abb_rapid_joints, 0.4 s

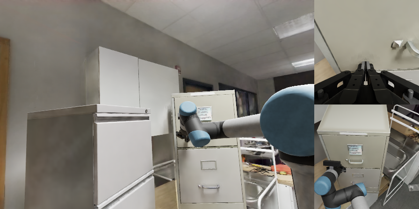R joints -204 -87 95 -149 -111 16, 613 -224 492, 52 -63 -58, -77 -64 0, 1. Camera 59 515 616, 73 -68 10, -68 -74 -5
MoveAbsJ [-204.0,-87.2,94.7,-149.0,-111.2,15.7], vmax, fine, tool0;
g_MoveTo 1.4;

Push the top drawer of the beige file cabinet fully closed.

MoveAbsJ [-204.4,-86.7,94.2,-149.3,-110.8,15.5], vmax, fine, tool0;
g_MoveTo 0.2;
